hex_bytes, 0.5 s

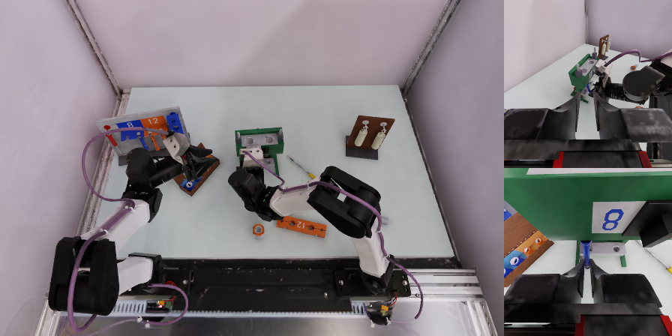R -20 902 525, -9 36 93, 100 0 9, 11. L -126 740 480, 85 1 53, 53 0 -85, 27. Camera 960, -1 86 51, 100 1 0

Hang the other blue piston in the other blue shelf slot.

7B0809773806858801FFF800800800800800800AF3
